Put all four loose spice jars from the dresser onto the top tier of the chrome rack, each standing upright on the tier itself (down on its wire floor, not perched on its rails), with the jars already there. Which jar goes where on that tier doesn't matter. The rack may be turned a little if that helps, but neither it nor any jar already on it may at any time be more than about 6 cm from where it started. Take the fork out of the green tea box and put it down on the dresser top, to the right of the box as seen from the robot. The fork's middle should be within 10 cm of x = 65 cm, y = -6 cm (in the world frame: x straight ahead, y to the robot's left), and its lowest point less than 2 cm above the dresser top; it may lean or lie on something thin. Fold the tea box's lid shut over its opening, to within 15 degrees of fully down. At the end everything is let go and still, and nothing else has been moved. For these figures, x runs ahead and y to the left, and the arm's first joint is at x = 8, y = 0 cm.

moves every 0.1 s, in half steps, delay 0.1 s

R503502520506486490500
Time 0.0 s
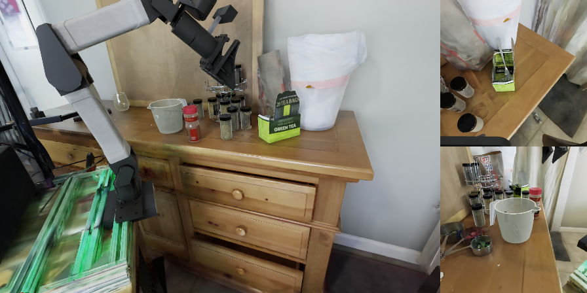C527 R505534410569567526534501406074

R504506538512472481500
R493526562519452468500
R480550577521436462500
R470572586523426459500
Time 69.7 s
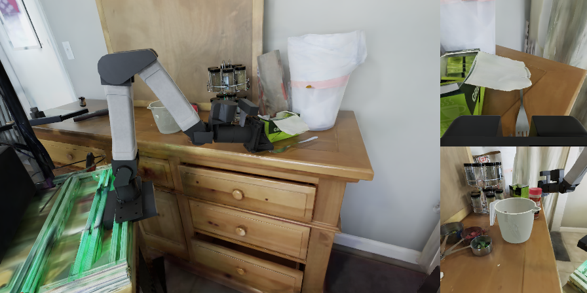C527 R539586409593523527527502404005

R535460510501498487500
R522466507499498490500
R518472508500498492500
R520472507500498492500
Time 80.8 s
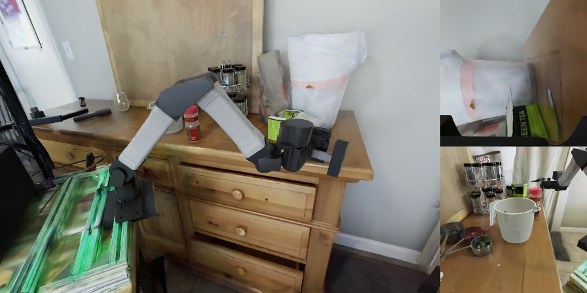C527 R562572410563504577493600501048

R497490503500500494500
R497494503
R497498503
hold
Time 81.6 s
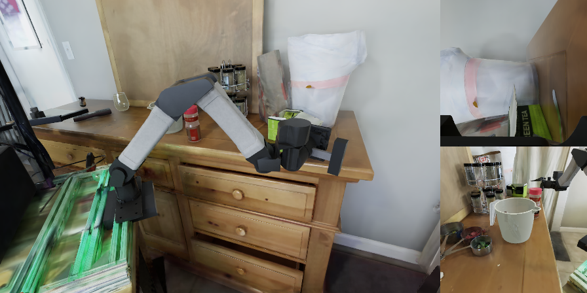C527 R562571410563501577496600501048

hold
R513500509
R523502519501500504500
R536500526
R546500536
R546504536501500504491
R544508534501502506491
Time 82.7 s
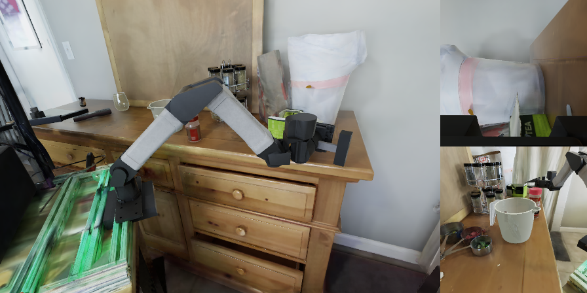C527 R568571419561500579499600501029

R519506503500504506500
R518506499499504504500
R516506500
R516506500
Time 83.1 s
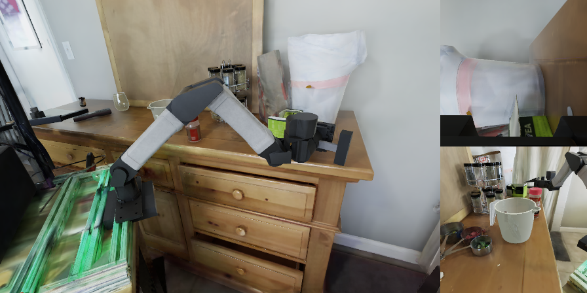C527 R569571419561500579498600501030

R513506501
R509508502
R502508501
R500504502
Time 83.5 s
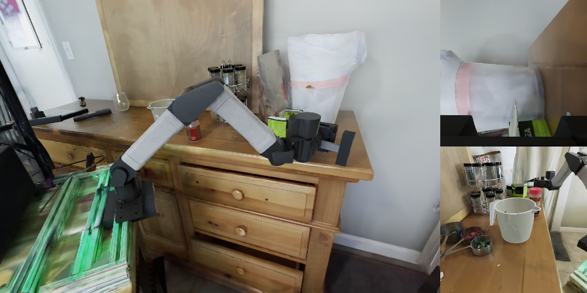C527 R571571419562501578496600502030

hold
hold
hold
R500496500500500498495
R500496500500500498495
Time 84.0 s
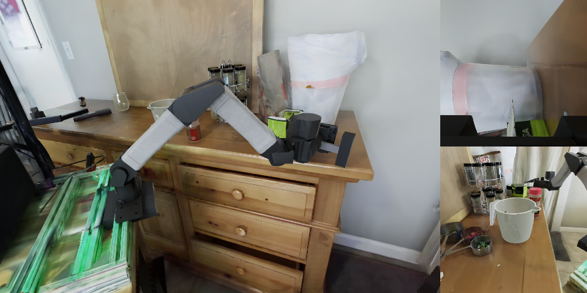C527 R571572419562502578495600501029

R500496500502500500490
R500496500502500500490
R500496500502500500490
R500496500500500498495
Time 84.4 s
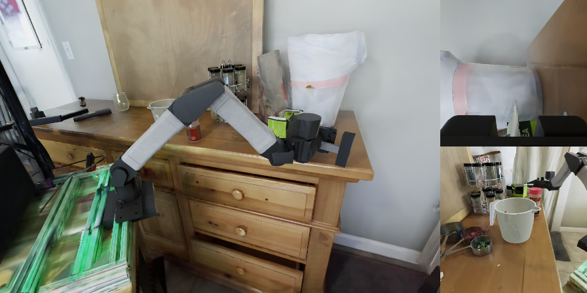C527 R571572419562502578495600501011

R500498500500500498494
R500498500500500498496
R498504500
R498504500
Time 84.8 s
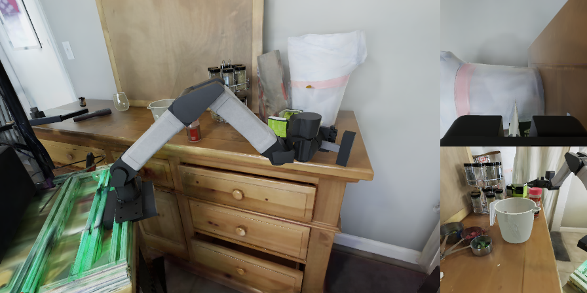C527 R571571419562501578496600502004

R498500499491502490505
R497494497483504482500
R495492495472508472500
R492488492465510468500
R487484491461514467500
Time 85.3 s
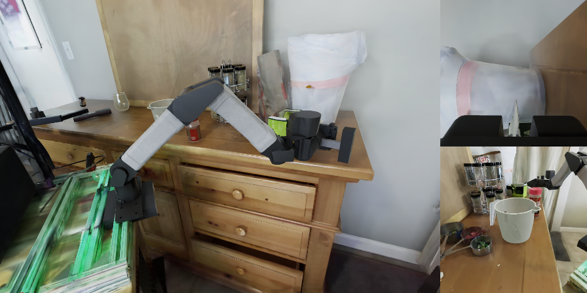C527 R571570419563500577505600496004

R483486490462516471500
R481488488460518473500
R479488489461518475500
R477490489459518477500
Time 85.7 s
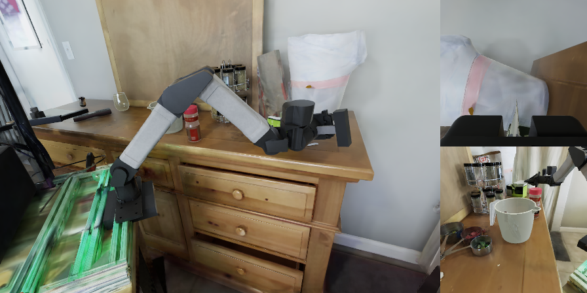C527 R570566418568500573522595479003

R474490488459520477500
R472494488460520479500
R470496489460522481500
R468498489459522484500
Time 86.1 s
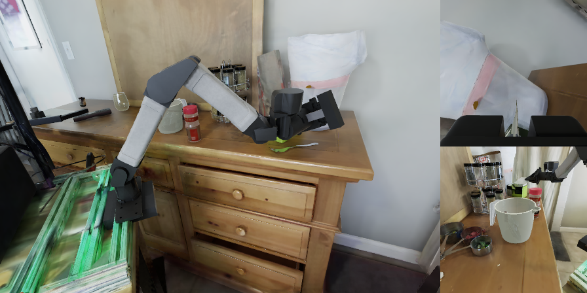C527 R567561418575501566534585460003

R466498490459520484500
R465500492457520484500
R464504495457520486500
R464506495456520489505
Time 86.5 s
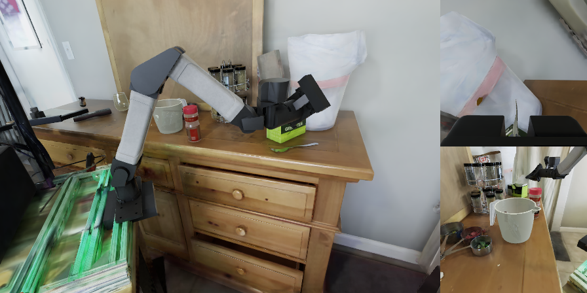C527 R564558418581502558540571442002

R462508495456518489500
R462510495454518491500
R460512496454518491500
R460514496455518493500
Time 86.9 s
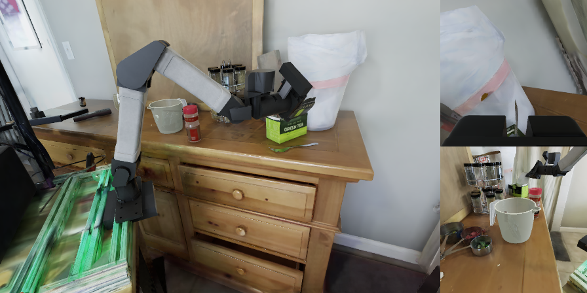C527 R561555419586503550541553426000

R460514498455516493500
R461514500453516493500
R463514499453514493500
R463514501453512493500
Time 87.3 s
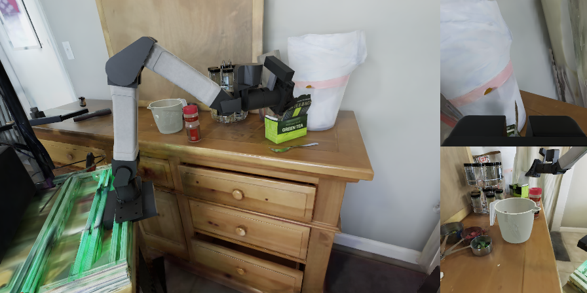C527 R557553421590504543540533414000

R465512501452510491500
R468512502452508491500
R468512502452506491500
R470512504459504494500
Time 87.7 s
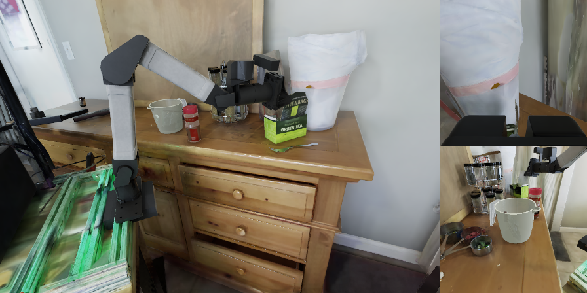C527 R555553424592505539539510408000

R469510502464502495500
R471510501468502498500
R471510499470502497500
R471512501477500500500
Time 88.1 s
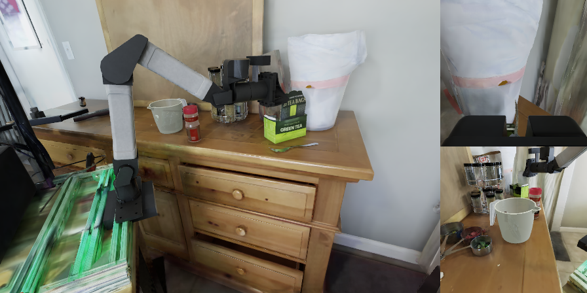C527 R554553427592505538538492408000

R471512501482498501500
R473512499488500503500
R474510496493500504500
R476510494495500505500
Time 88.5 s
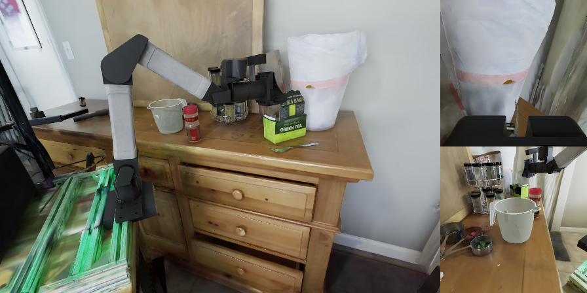C527 R553553428593506538538484409000

R476510494498498507500
R478510493498498507500
R478510493498500507500
R480510495498498507500
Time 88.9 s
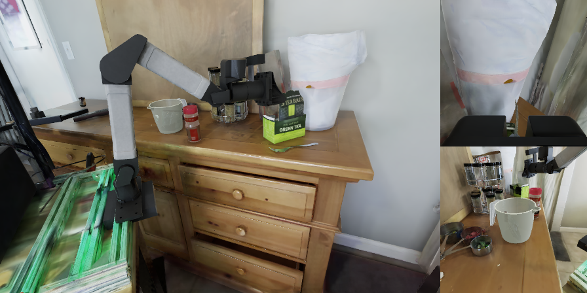C527 R552553428593506537538483409000

R487510497498498507500
R494510500
R498508499
R498508499
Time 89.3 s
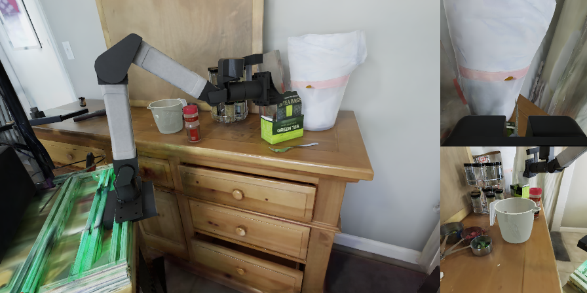C527 R550553427592508537538483409000

R498508500
R500508500
R500508500
R500508500
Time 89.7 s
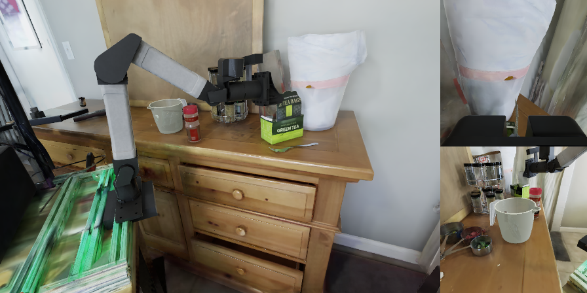C527 R550553427592508537538483409000

R500506500
R500506500
R500508502
R499506502
R498504500500500502524
R498500499500500502524
R485492491501500498515
R478472485503500489500
R461464475505500486500
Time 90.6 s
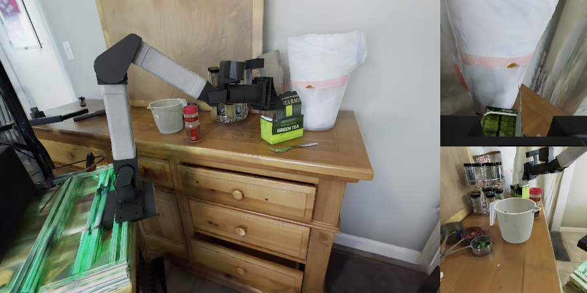C527 R548559427591516537540483410024

R454452466509500485500
R458454455511502493500
R466464447513504503500
R485480442516508521500
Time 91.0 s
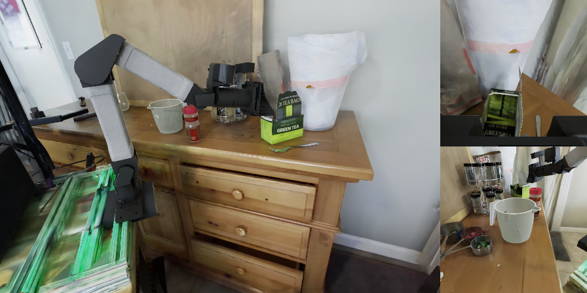C527 R539561421590521538541485410024

R497494441518510537500
R516492449513510544500
R534470456508510541500
R552464478500506539500
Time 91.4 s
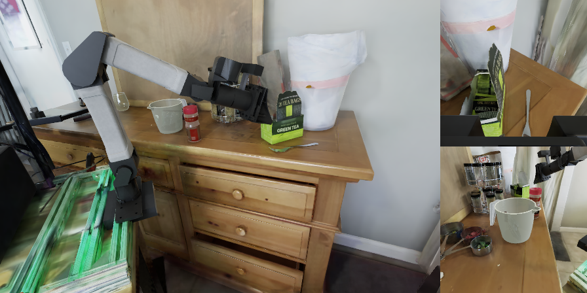C527 R536563411586539533537497407024

R555480490490502544500
R555494505485498545500
R554498511482498544500
R557490521484498535500
